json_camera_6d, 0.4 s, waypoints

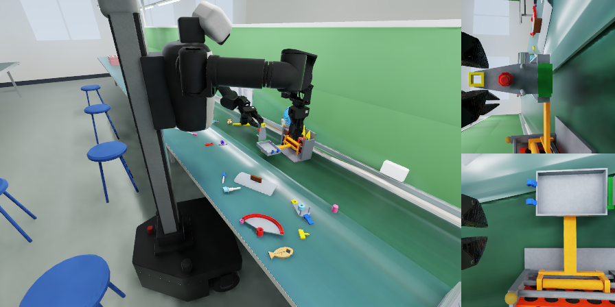R 326 -80 1072, 3 86 50, 93 -21 31, 10. L 169 -167 1247, 38 68 -63, 92 -22 32, 27. Camera 647, 0 -86 -51
{"right": {"position": [0.326, -0.080, 1.072], "rotation": [-0.374, -0.460, 0.805, 0.927, -0.209, 0.311], "gripper": 0.010}, "left": {"position": [0.169, -0.167, 1.247], "rotation": [-0.082, 0.698, 0.711, 0.921, -0.219, 0.321], "gripper": 0.027}}

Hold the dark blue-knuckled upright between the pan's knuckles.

{"right": {"position": [0.330, 0.063, 0.961], "rotation": [-0.325, -0.374, 0.869, 0.944, -0.180, 0.275], "gripper": 0.011}, "left": {"position": [0.170, -0.167, 1.246], "rotation": [-0.081, 0.698, 0.711, 0.921, -0.219, 0.321], "gripper": 0.026}}
